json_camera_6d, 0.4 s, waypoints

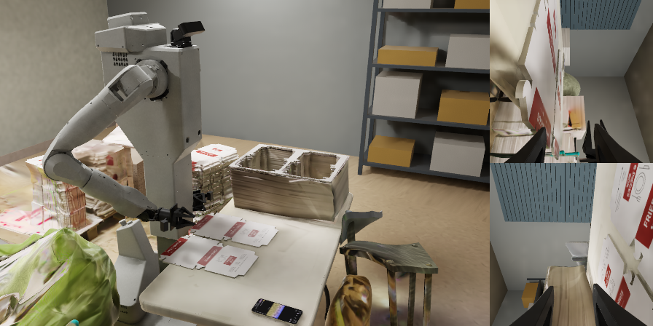R -224 243 1901, 96 13 -26, -3 94 33, 33. L -201 212 2200, 59 27 -76, 0 -94 -33, 40. Camera 997, 0 -94 -34
{"right": {"position": [-0.224, 0.243, 1.901], "rotation": [-0.290, 0.310, -0.905, -0.034, 0.942, 0.334], "gripper": 0.033}, "left": {"position": [-0.201, 0.212, 2.200], "rotation": [0.809, -0.195, 0.555, 0.000, -0.944, -0.331], "gripper": 0.040}}

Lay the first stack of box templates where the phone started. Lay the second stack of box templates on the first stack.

{"right": {"position": [-0.326, 0.309, 1.946], "rotation": [-0.657, 0.258, -0.708, 0.007, 0.942, 0.336], "gripper": 0.034}, "left": {"position": [-0.201, 0.212, 2.200], "rotation": [0.809, -0.194, 0.555, 0.000, -0.944, -0.331], "gripper": 0.040}}
